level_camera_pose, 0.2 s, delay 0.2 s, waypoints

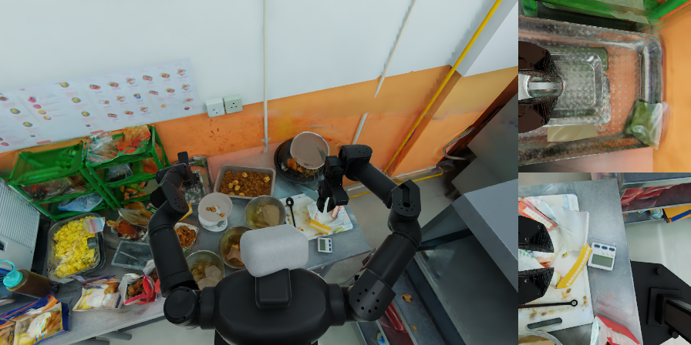R 277 1073 531, 2 97 -22, -99 0 -12, 19. L -361 1233 765, -11 91 41, 97 0 26, 21. Camera 1268, -1 83 56, 100 1 0
R569768383502597478401500488019 L410808441489591541597500526021

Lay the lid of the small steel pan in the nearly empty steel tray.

R569768383503597478401500488020 L411802440489591541597500524021
